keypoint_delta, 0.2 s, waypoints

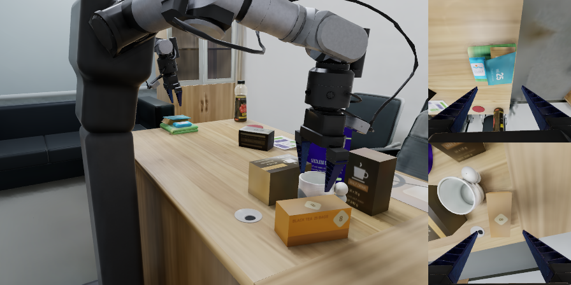R 221 284 659, 0 100 0, 23 0 -97, 103. L -194 291 1626, 13 99 6, -48 1 88, 103. Camera 427, 0 29 96, 100 0 0

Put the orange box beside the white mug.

done
